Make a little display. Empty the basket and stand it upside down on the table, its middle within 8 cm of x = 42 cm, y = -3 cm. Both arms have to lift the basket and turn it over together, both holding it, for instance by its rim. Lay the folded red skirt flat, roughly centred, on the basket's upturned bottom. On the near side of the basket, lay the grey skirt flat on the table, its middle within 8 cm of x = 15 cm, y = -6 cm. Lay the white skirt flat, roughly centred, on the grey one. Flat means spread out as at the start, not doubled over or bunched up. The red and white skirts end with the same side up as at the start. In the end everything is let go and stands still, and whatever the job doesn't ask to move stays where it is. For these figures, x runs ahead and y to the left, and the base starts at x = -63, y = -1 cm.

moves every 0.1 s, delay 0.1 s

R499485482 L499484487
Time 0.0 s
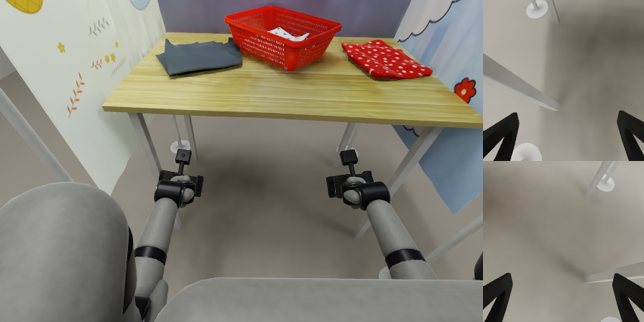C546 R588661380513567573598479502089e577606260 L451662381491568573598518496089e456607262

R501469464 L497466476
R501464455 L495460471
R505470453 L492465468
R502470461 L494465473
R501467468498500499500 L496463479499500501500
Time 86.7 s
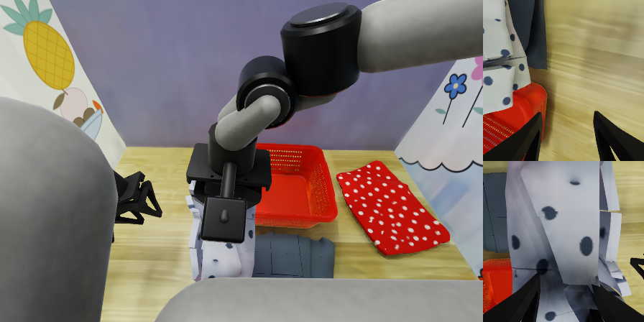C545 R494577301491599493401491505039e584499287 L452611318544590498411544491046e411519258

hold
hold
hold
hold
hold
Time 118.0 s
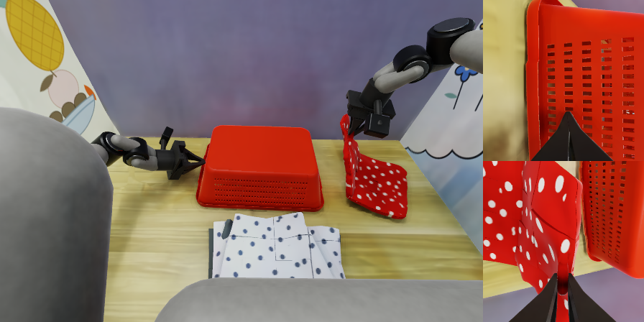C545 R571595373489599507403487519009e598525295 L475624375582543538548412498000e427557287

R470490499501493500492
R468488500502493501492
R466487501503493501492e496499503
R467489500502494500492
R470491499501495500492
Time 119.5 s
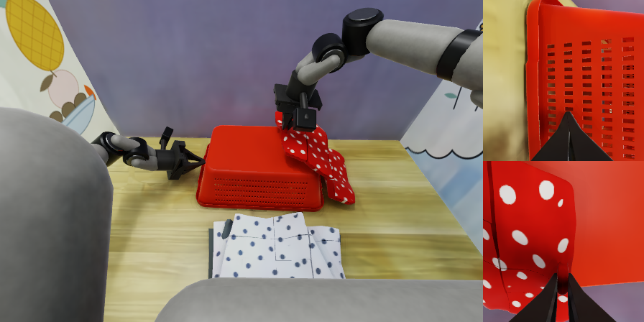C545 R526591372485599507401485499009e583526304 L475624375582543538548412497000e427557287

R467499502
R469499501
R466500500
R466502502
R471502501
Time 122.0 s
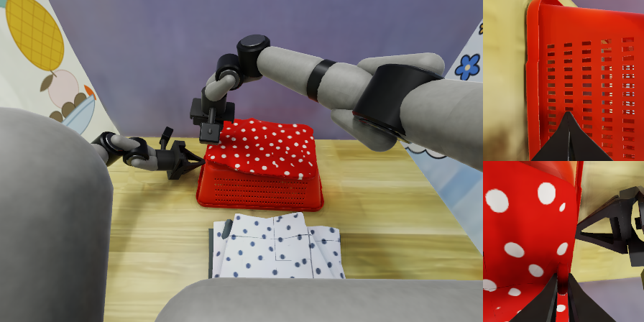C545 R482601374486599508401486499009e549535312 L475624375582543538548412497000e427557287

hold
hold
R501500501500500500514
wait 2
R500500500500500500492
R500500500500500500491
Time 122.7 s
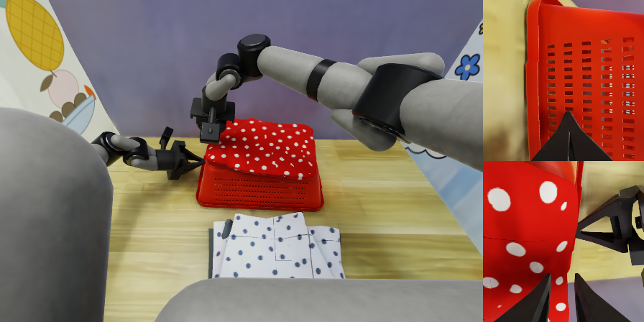C545 R482601374486599508401486499017e548535312 L475624375582543538548412498000e427557287

R500500500500500500495
hold
hold
hold
R500500500500500500512
R500499500500500500512 L499500500
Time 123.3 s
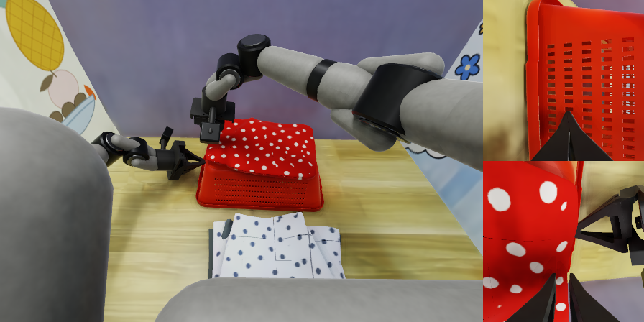C545 R482601374486599508401486499017e549535312 L475624375582543538548412498000e426556287

R500493500500500500512 L495495498500500500514
R500486500500500500507 L491491496500500499505
R502473496 L483482493500499500508
R502464493 L481474492
R508460489 L478466491500500501525
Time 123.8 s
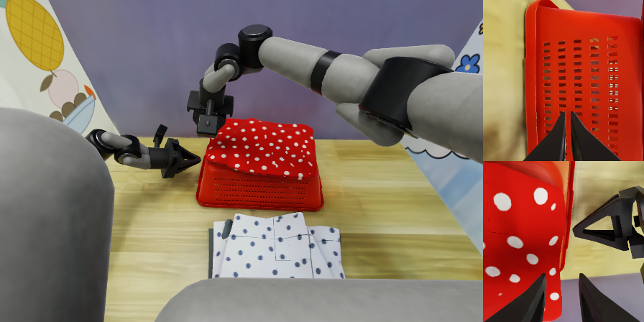C545 R481591372484598506401484498029e552532311 L471617373582542538546411497008e423552284

R513460485 L476463490500500501521
R511475491 L485477494500500501512
R507492500 L493493498
R504503501 L501502498
R502504499 L501503498
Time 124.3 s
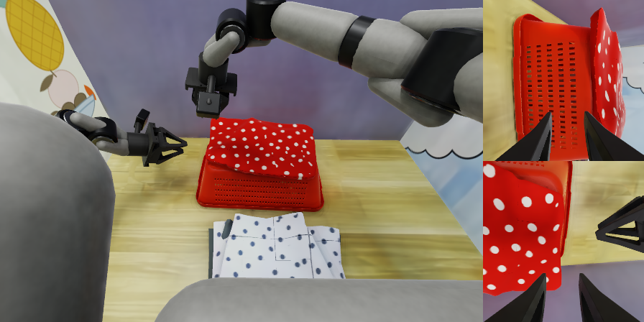C545 R483579368484598508401484498029e559525311 L464606371582543539548412497029e419545281

R502504499 L501503498
R501504499 L501503498
R501503500 L501503499
R500502499 L501502499
R501502500
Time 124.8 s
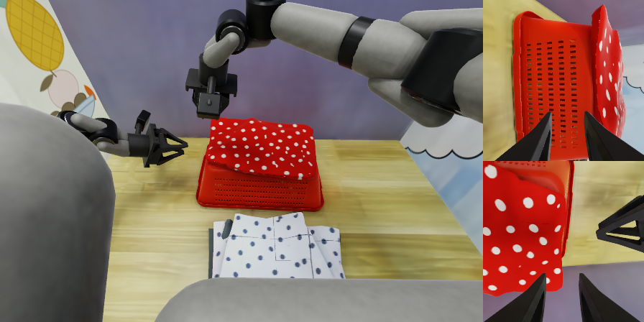C545 R484580368485599508401485498029e559525311 L464607371582543538548412497029e419545280

hold
hold
hold
hold
hold
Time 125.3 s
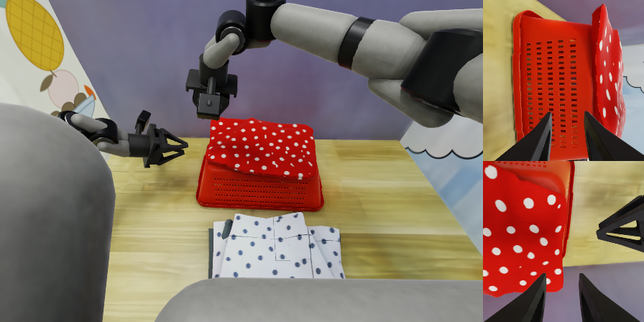C545 R484580368485599508401485498029e559526311 L465607371582543538548412497029e419545280

hold
hold
hold
hold
hold
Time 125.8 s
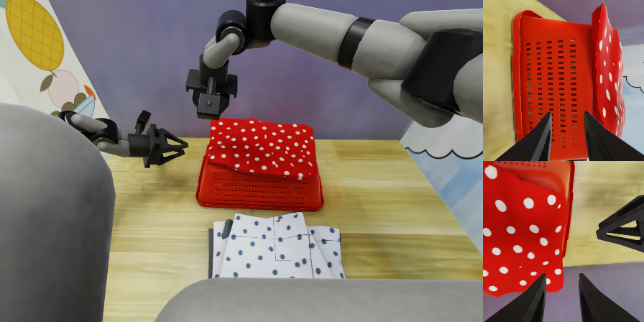C545 R484580368485599508401485498029e559526311 L465607371582543538548412497029e419545280

hold
hold
hold
hold
hold
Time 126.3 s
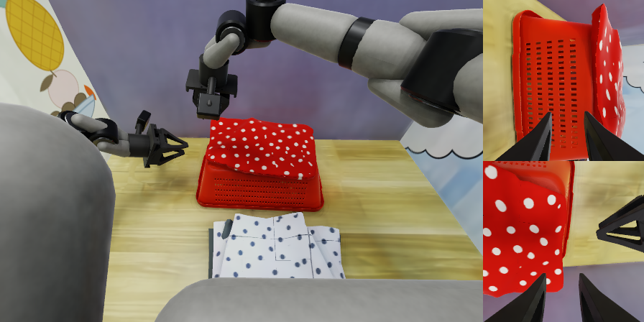C545 R484580368485599508401485498029e559526311 L465607371582543538548412497029e419545280

done
